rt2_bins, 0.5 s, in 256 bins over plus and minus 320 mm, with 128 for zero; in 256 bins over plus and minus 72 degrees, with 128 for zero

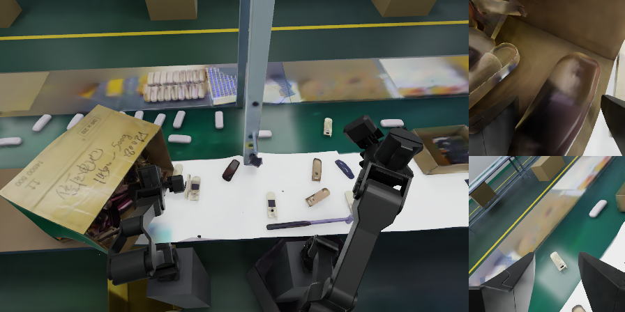R 221 -357 374, 82 -46 -34, -58 -64 -51, 32. L 309 290 36, 71 16 -69, 17 -98 -6, 60. Camera -154 27 894, 55 -3 -84, -5 -100 0

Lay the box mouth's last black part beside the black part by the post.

0 128 128 128 128 128 128 159 126 131 125 121 140 101 79
